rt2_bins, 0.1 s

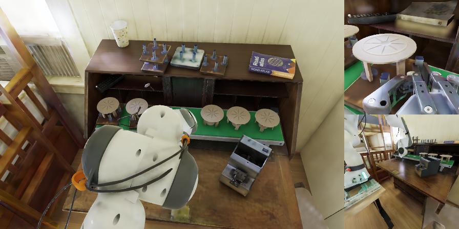R 686 -113 125, 92 31 -23, 32 -95 -2, 13. Camera -18 -202 947, 64 -1 -77, -6 -100 -4

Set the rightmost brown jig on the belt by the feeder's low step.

0 128 128 134 128 128 128 255
